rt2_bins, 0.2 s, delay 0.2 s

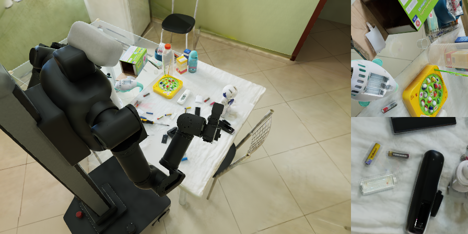R 428 -311 133, 45 22 -87, 44 -90 0, 19. L 260 453 209, 74 -31 -60, -37 -93 2, 18. Camera -128 -625 1090, 42 44 -80, 73 -68 1

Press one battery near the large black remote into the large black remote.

0 134 133 123 124 132 141 203 128 128 128 128 128 128 205
